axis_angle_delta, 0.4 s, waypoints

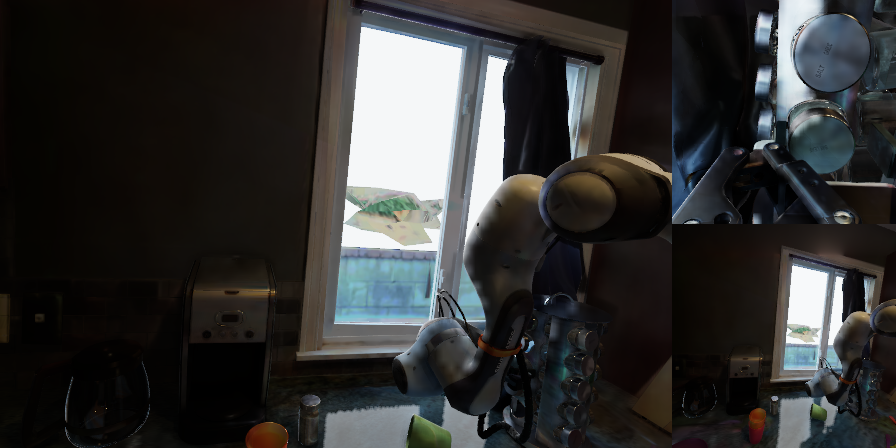R 471 -229 178, -17 -98 -5, -99 17 0, 64. Camera 47 586 563, 85 -52 -10, -51 -85 8

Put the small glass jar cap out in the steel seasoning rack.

position: 0.5 1.0 0.0; rotation: 0.59 -0.36 -0.72 0.1; gripper: 6.4
